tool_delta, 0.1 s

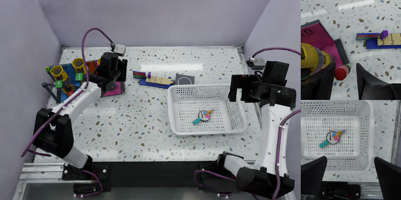R 366 701 415, -2 77 64, 100 1 2, 85. L -143 783 591, 16 55 82, 98 1 -20, 39. Camera 967, 0 87 49, 100 0 0

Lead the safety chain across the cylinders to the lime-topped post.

R500500500500500500501 L513500475500500500501
